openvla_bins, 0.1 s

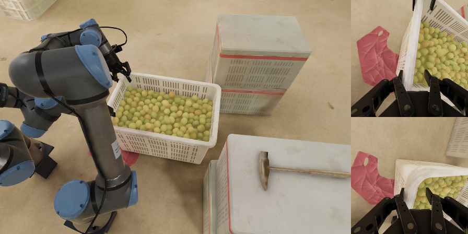R -264 -181 1097, 39 73 57, 91 -23 -33, 56. L -308 -4 967, 38 20 90, 91 -23 -34, 56. Camera 1073, 0 -57 -82

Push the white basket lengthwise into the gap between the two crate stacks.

129 128 128 128 128 128 164 129 127 127 128 128 128 164
